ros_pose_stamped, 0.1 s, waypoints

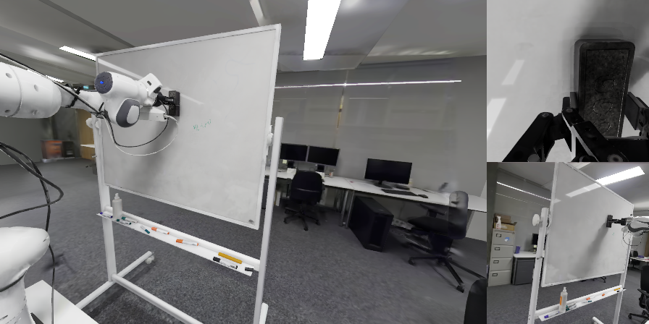R 591 -31 789, 99 15 0, -15 99 0, 51. Camera -76 -698 669, 92 34 -19, 36 -93 8
pose: {position: {x: 0.5905, y: -0.0305, z: 0.7889}, orientation: {x: -0.056, y: 0.704, z: 0.053, w: 0.706}}
gripper: {position: 0.0515}

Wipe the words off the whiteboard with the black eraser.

pose: {position: {x: 0.5784, y: -0.0406, z: 0.7789}, orientation: {x: -0.055, y: 0.714, z: 0.054, w: 0.696}}
gripper: {position: 0.0136}
